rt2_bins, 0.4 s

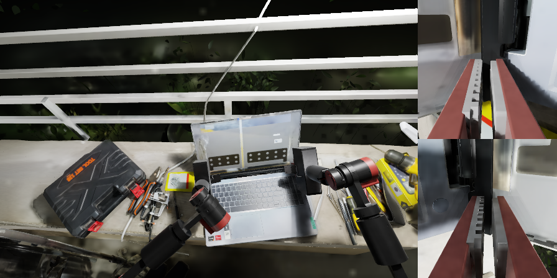R 633 -146 43, 51 10 -85, 84 16 52, 4. L 572 174 43, 52 10 -85, -83 -16 -53, 5. Camera 255 42 844, 51 15 -85, 10 -99 -11

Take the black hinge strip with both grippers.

0 125 127 123 128 128 128 255 125 127 123 128 128 128 255
